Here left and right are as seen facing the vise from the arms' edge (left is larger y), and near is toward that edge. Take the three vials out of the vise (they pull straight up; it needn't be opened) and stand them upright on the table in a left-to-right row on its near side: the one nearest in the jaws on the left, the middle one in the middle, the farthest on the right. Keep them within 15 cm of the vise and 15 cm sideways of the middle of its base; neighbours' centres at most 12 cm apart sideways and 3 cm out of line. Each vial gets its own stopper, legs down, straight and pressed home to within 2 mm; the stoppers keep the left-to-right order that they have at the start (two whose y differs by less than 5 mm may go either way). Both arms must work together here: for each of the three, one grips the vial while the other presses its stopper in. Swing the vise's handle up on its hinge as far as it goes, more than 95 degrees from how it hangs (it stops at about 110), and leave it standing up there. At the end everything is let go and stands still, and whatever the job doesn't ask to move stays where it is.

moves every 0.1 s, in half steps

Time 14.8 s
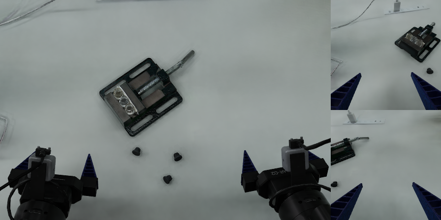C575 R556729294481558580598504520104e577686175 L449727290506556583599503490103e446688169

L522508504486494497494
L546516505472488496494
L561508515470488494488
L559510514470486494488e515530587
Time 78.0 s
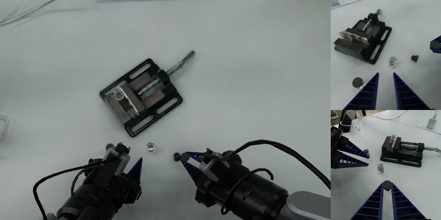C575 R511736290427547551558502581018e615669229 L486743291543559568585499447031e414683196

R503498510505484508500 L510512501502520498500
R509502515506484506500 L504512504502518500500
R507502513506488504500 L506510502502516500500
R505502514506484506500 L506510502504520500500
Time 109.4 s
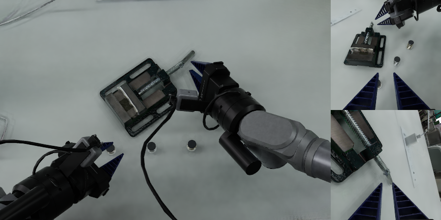C575 R516743345450553568512426566022e588663261 L477730293560556557569500427032e394659210

R498502506504500494500 L482496499
R500502506504500496500 L484496499
R500500504504500496500 L488498497
L492498499
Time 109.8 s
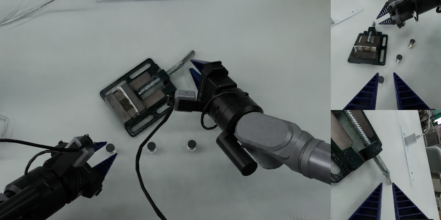C575 R516744346452552570510424564022e587664261 L474729293560556557569500427032e392656211

R498502506509500489500 L496500498
R495502510517500481500
R495504510517500481500e476520494
R502504504509502491500
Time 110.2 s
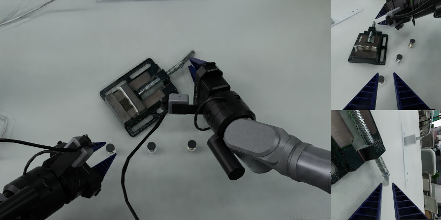C575 R516744348457550575501417556022e583666261 L473729292561556557569500427032e392655211

hold
hold
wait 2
R489510517
R479522533
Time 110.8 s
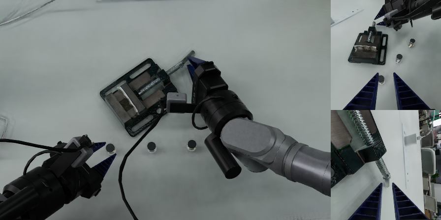C575 R514746349457550576501417555022e580668260 L473729292561556557569500427032e392655211

R486518531
R498510524
R499504514500500500495
R500500506500500500495
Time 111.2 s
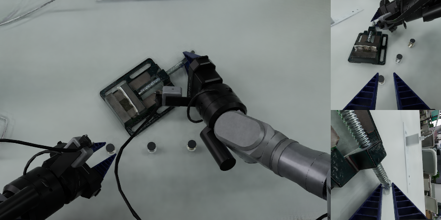C575 R512748353458550576501417555019e574670260 L473729292561556557569500427032e392655211

R502500502500500500495
R500500500500500500495
R500500500500500500495
R500500502500500500495
